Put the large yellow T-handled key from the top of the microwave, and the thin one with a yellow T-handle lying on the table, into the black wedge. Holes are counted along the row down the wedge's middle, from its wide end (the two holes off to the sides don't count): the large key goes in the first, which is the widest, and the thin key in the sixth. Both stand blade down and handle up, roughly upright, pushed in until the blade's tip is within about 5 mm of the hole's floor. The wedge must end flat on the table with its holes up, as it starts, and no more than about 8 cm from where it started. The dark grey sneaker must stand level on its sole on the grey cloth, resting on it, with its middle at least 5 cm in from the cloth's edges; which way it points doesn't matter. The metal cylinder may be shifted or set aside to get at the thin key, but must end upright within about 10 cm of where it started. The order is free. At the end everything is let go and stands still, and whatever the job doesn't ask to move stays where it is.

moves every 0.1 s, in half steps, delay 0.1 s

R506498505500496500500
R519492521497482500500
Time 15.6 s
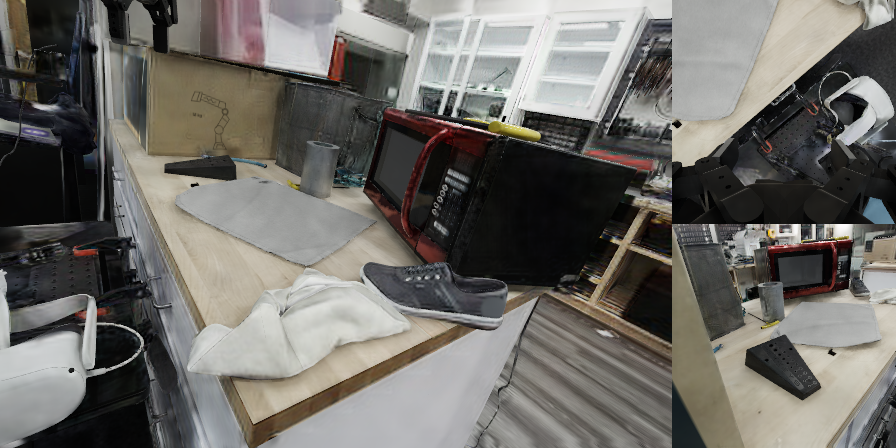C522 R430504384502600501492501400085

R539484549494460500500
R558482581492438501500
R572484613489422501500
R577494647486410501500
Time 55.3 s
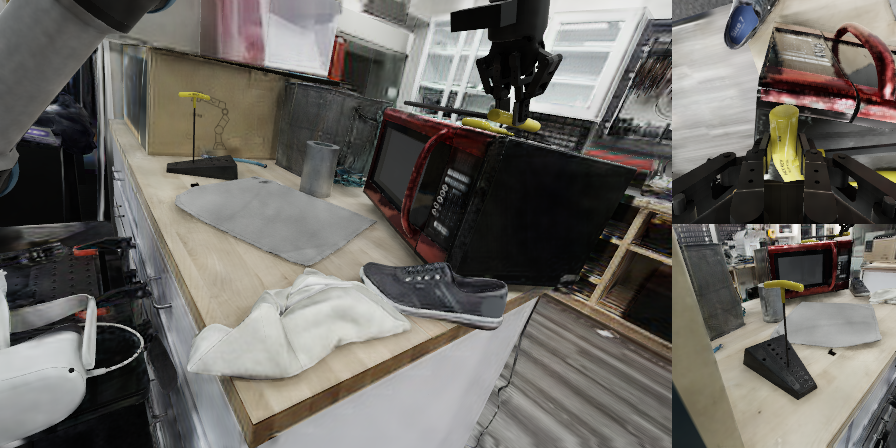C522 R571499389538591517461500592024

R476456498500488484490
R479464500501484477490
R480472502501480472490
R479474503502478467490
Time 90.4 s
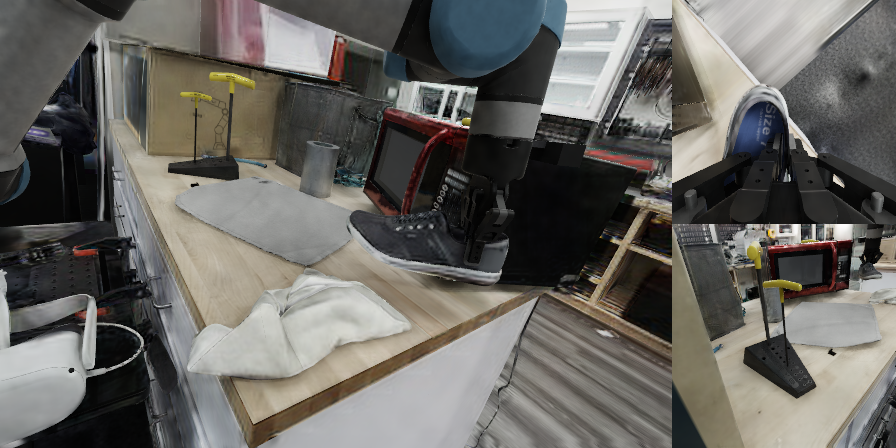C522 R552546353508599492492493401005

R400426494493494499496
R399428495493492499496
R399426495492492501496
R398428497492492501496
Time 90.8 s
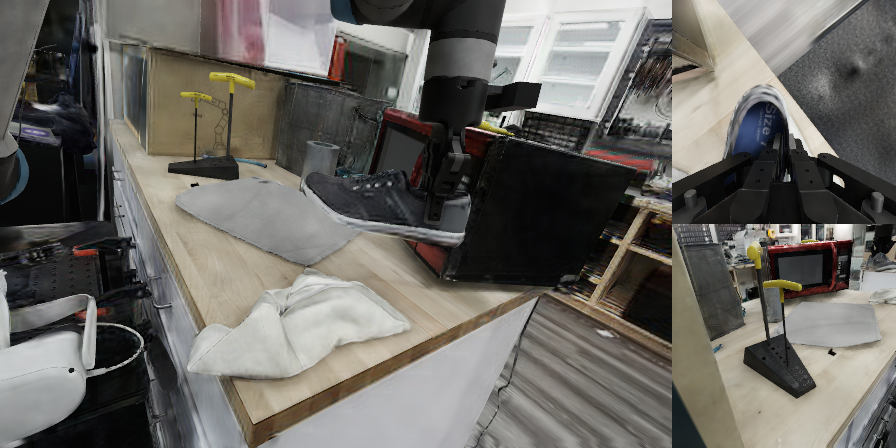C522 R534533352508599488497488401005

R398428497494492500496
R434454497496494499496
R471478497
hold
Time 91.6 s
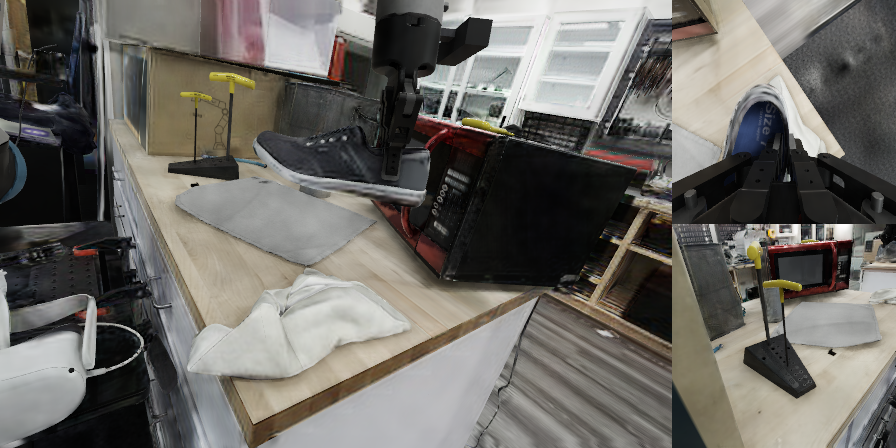C522 R522526356509599486501485401005

R475622733500476500496
R445646774500472500496
R455600682499482502495
R433598677499482502495
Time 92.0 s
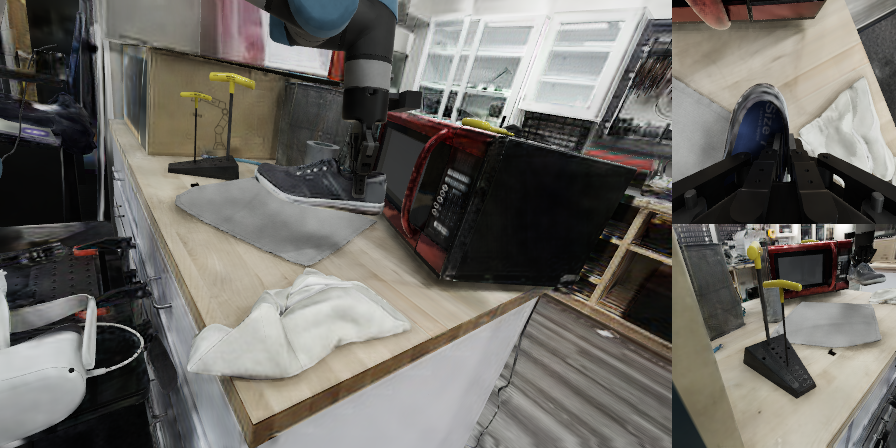C522 R514548399511599487517485403005

R419598673500482500496
R392618704500476500496
R423578631500484500496
R462538557499494502496
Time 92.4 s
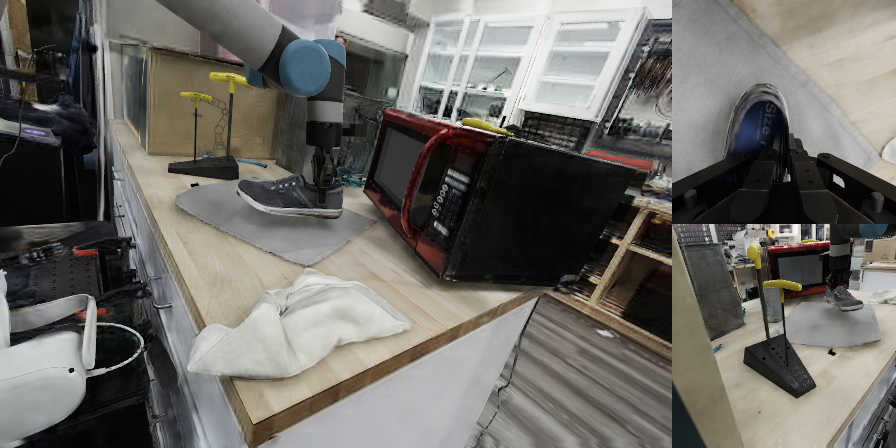C522 R499564427513598488528485405005

R491514513
R501506498
R503504500
R503504500
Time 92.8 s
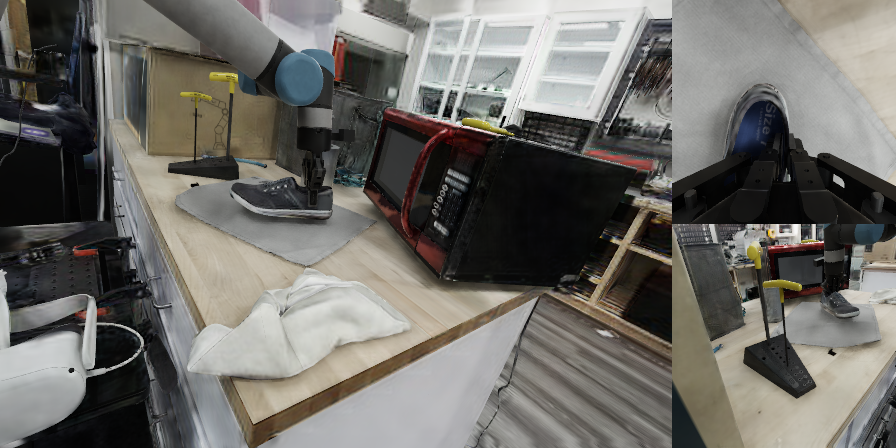C522 R498565429512599488528485405005

hold
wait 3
R501502498
R501504498
R500506500
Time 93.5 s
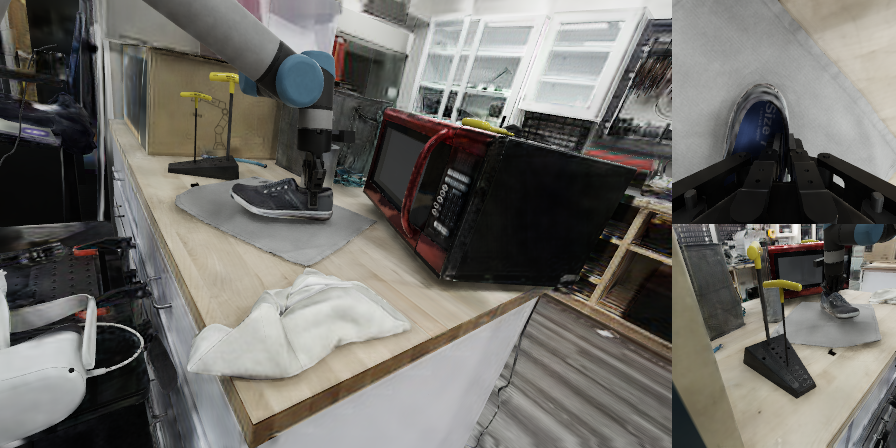C522 R498565429512599488528485405005

R500508500
R498508499
R498508499
R498508499
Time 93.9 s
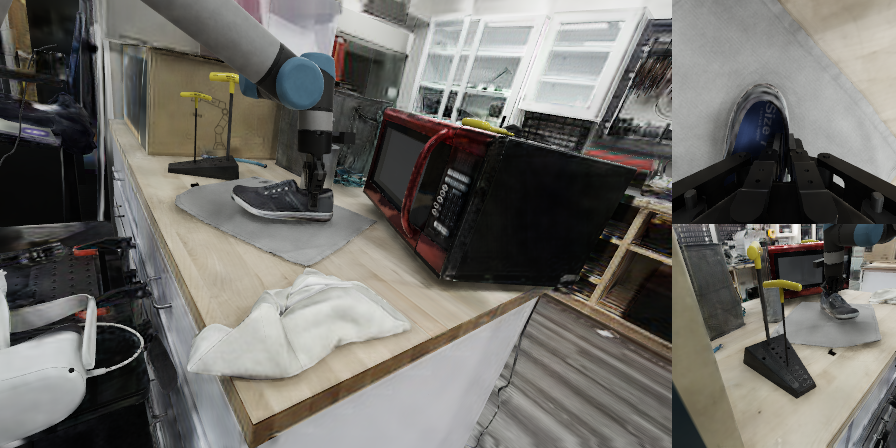C522 R498566429513599488528485405005

R498508499
R498510499
R497510497
R498510499
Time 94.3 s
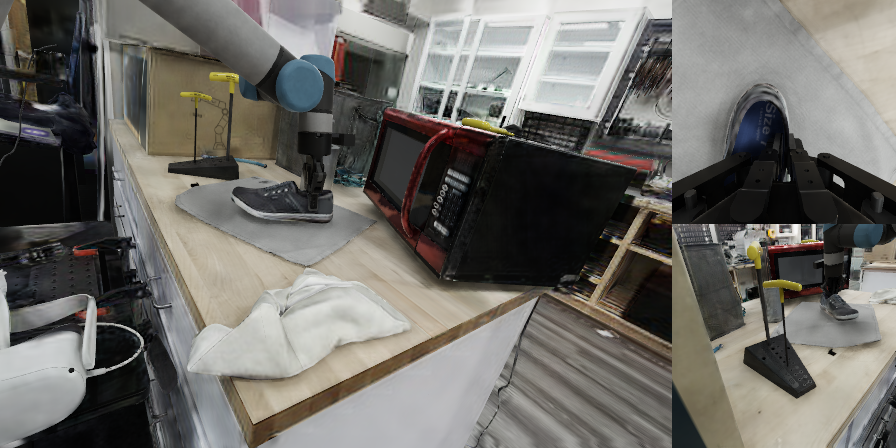C522 R499567429513599488528485405005

R497508497
R498508499
R498506499
hold
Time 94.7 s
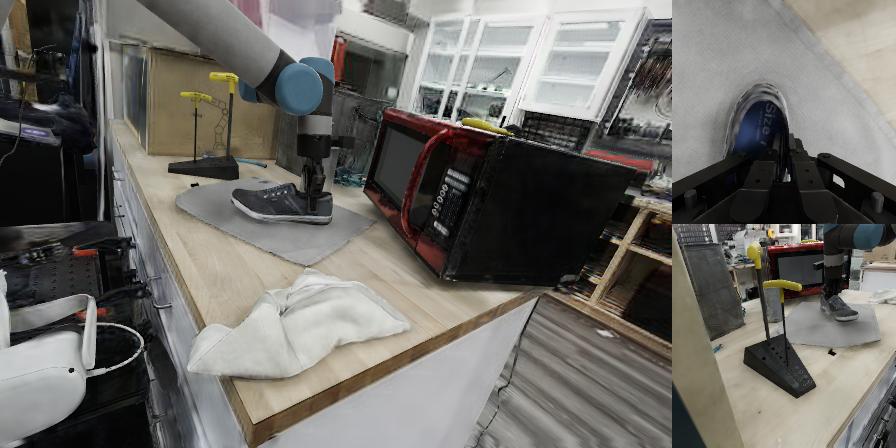C522 R498568429512599488528485405005

hold
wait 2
R498500499500500500534
R498500499500500500534
R498500499500500500533
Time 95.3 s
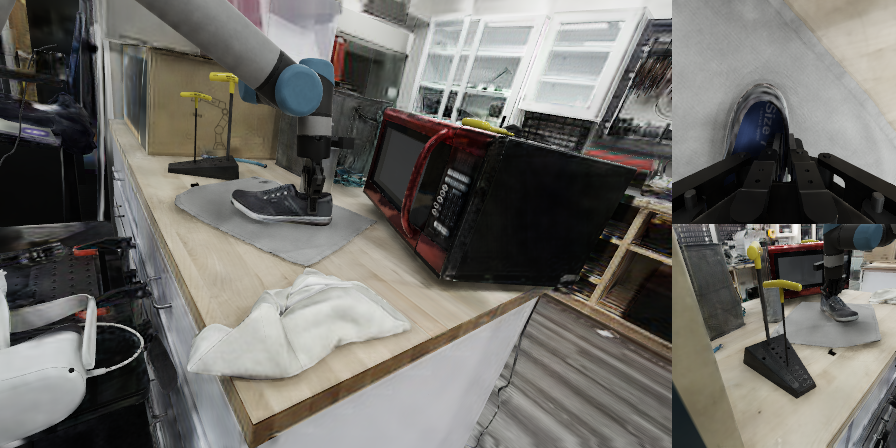C522 R498569429512599488528485405019

R500498500500500500519
R499486502500500500507
R497474503
R494446508
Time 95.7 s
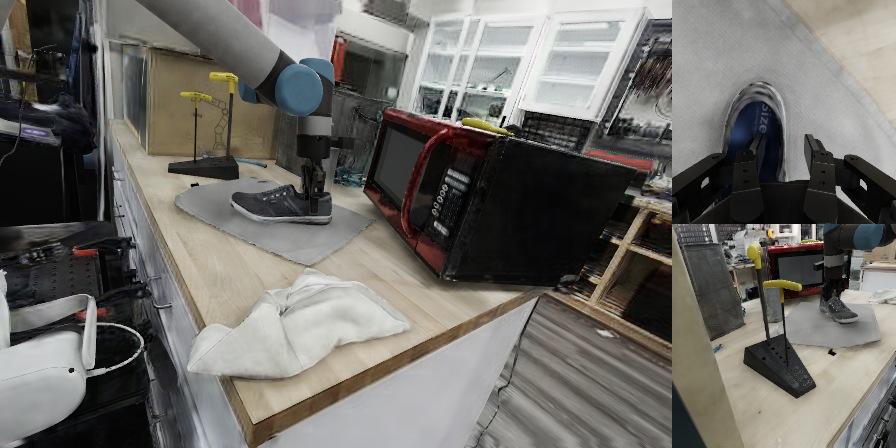C522 R498567429512599488528485405038

R491428511
R488410514
R488406514
R487400515
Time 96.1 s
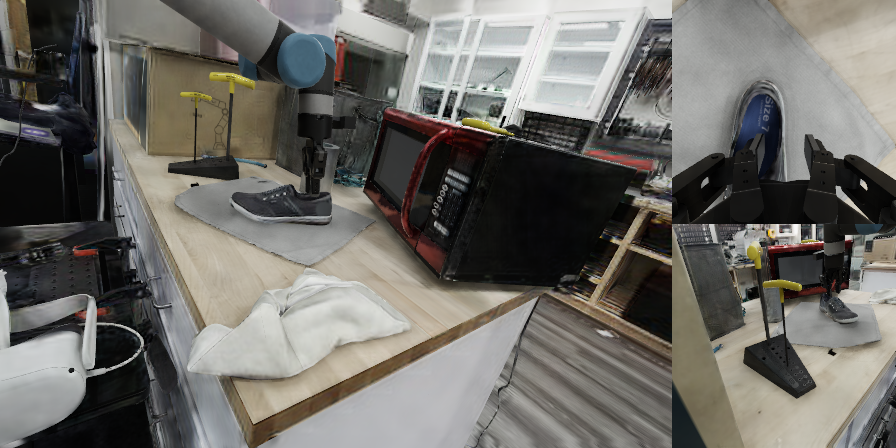C522 R496554430512599488528485405038

R486400514
R488434511
R494468508
R498494506
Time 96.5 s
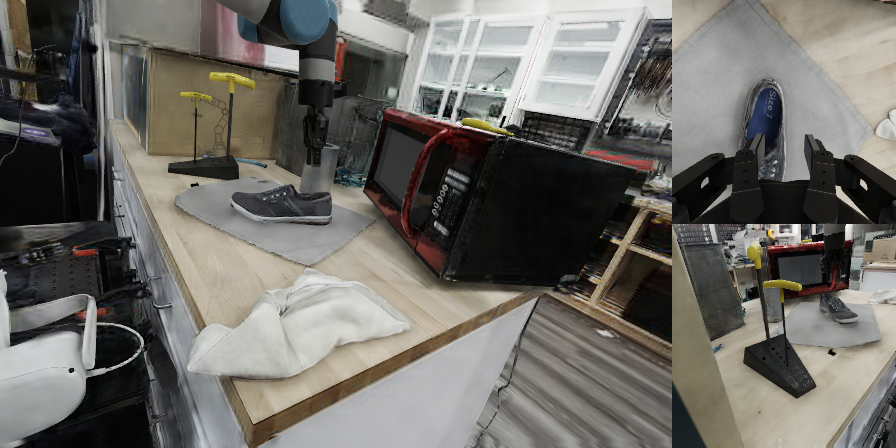C522 R495542431512599488528485405038

R499494504
R497496503
R497496503
R497498503
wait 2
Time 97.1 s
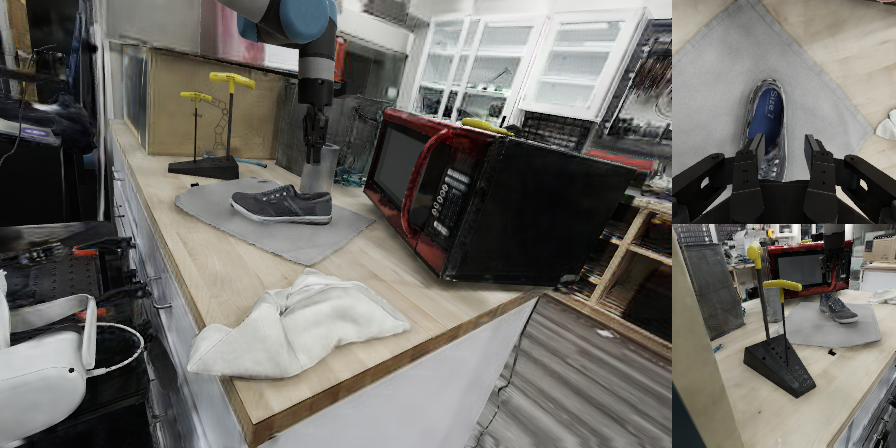C522 R495542432512599488528485405038

hold
hold
hold
hold
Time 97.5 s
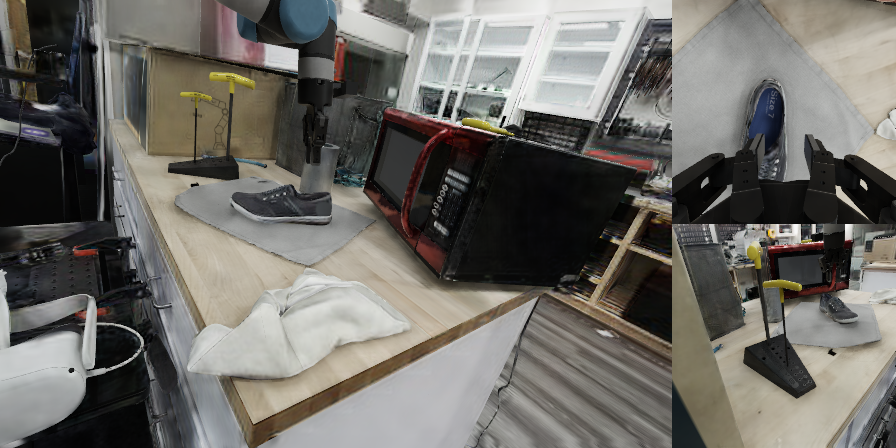C522 R495542432512599488528485405038

hold
hold
hold
hold
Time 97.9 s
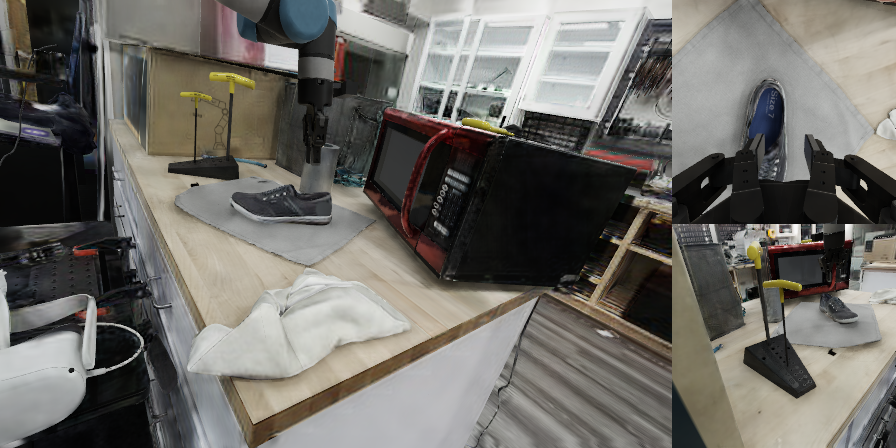C522 R495542432512599488528485405038

hold
hold
hold
hold
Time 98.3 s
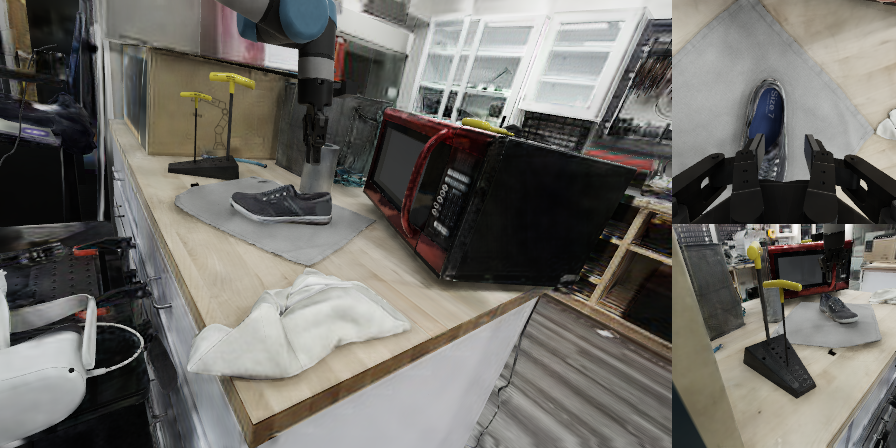C522 R495542432512599488528485405038

done
